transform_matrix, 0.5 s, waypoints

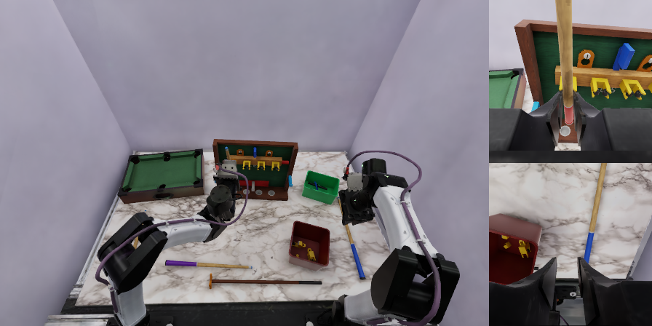R 278 -375 152, 29 1 -96, 3 -100 0, 32. L 450 30 224, 99 -5 13, -6 -100 7, 13. Camera -96 -5 840, 68 -2 -73, -2 -100 1
right matrix: 0.956 0.030 0.293 0.278 0.028 -1.000 0.011 -0.375 0.293 -0.002 -0.956 0.152; gripper: 0.032
left matrix: -0.124 -0.058 0.991 0.450 0.076 -0.996 -0.049 0.030 0.989 0.070 0.128 0.224; gripper: 0.013

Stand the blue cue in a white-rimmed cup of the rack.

right matrix: 1.000 -0.021 0.004 0.252 -0.021 -1.000 -0.016 -0.425 0.004 0.016 -1.000 0.102; gripper: 0.033
left matrix: -0.076 -0.079 0.994 0.458 0.023 -0.997 -0.077 0.028 0.997 0.017 0.077 0.176; gripper: 0.000
